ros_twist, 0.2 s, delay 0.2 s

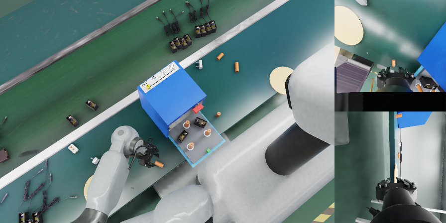R 76 -537 1, 98 0 -21, 21 0 98, 27. L 210 201 70, -30 -16 -94, 47 -88 0, 35. Camera 89 247 1242, 22 -18 -96, -58 -81 1

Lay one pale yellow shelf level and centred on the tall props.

right_twist: {linear: {x: 0.051, y: 0.000, z: 0.000}, angular: {x: 0.00, y: 0.02, z: 0.00}}
right_gripper: {position: 0.026}
left_twist: {linear: {x: 0.000, y: 0.000, z: 0.000}, angular: {x: 0.00, y: 0.00, z: 0.00}}
left_gripper: {position: 0.036}
